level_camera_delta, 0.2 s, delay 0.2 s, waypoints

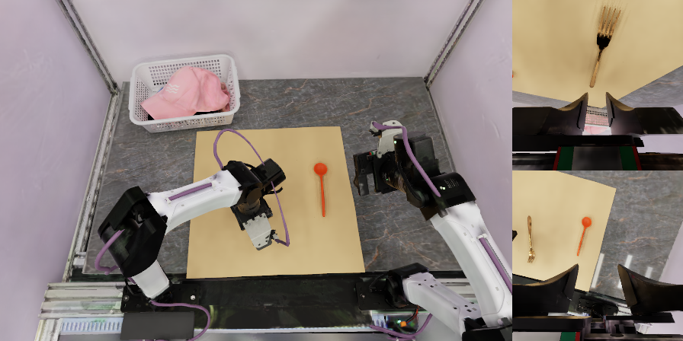R 269 754 392, -19 72 66, 96 -1 28, 81. L -49 880 380, 1 99 12, -89 7 -45, 36. Camera 963, -2 88 48, 100 2 0

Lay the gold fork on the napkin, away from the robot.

R500500500500501500501 L507518500500523510498
